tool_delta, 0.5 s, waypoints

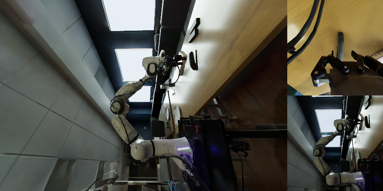R 752 312 -404, 0 100 1, 100 0 1, 75. Camera 414, 99 -3 -15, 3 100 0

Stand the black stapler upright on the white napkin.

R495499571500499497501
